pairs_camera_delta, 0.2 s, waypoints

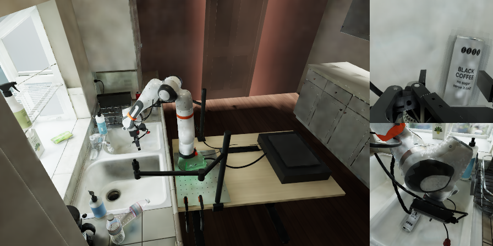R -367 199 1698, 19 91 36, 27 31 -91, 68. Camera 1090, 0 -81 -59

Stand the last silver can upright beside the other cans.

position x=+0 y=+29 z=-13 rotation rx=-4.7 ry=+1.9 rz=+4.1 grip=-1
